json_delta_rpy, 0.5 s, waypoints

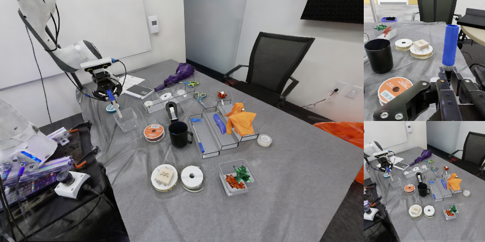R 351 -34 189, -5 -96 -27, -100 5 -1, 13. Camera 307 -658 536, 40 62 -67, 81 -58 -6

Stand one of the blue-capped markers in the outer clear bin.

{"arm": {"position": {"x": 1.8, "y": -8.8, "z": -49.8}, "rotation": {"roll": 0.1, "pitch": 0.0, "yaw": 0.1}, "grip": 0.00}}
